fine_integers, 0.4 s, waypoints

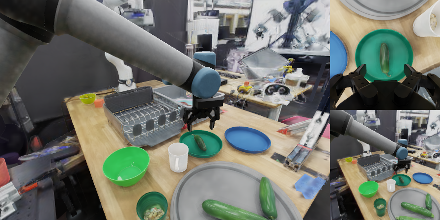R 733 -66 88, -1 0 -100, -89 46 1, 85. Camera 296 -450 448, 51 75 -42, 81 -58 -5
73290,-6649,8825,16210,-26806,-40,8491

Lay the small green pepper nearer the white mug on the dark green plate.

73473,-6708,9786,16245,-26865,83,8500
